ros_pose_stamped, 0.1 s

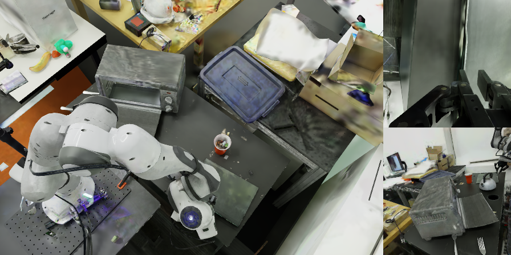R 298 -485 53, 35 -2 -94, 92 17 34, 20. Camera 58 -586 1299, 35 29 -89, 64 -77 0
pose: {position: {x: 0.2984, y: -0.4853, z: 0.0530}, orientation: {x: 0.634, y: 0.753, z: 0.108, w: 0.140}}
gripper: {position: 0.0199}

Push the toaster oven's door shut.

pose: {position: {x: 0.2982, y: -0.4335, z: 0.1227}, orientation: {x: 0.615, y: 0.766, z: 0.141, w: 0.126}}
